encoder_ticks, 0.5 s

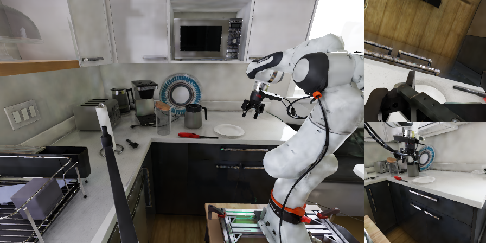R joints 7 -17 -9 -125 11 101 -25, 438 32 195, -12 23 -97, -32 91 26, 88. Camera -516 425 559, 92 2 -38, 3 -100 0
2123,1857,1947,630,2173,3200,1765,88

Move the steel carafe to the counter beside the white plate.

2154,1963,1949,767,2220,3205,1662,88
